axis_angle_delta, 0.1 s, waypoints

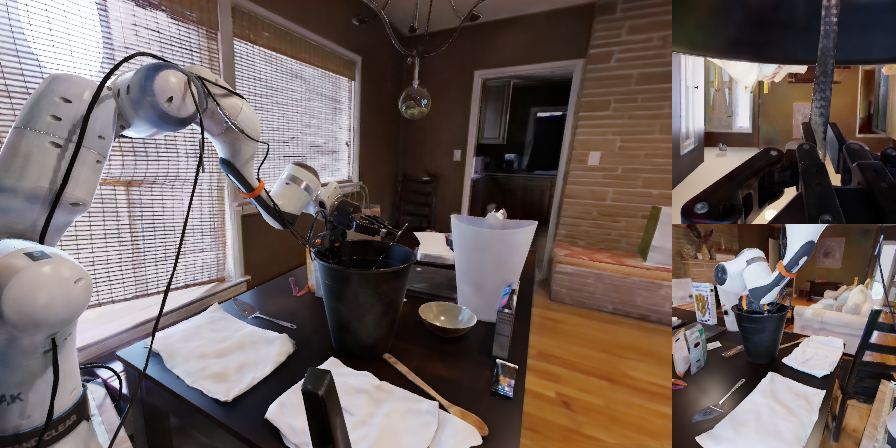R 688 -141 334, 21 -94 -28, 97 23 -2, 15. Camera 7 -598 541, 70 68 -22, 70 -72 1

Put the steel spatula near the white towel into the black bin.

position: 1.1 0.0 1.2; rotation: -0.41 -0.67 0.62 1.9; gripper: 0.0
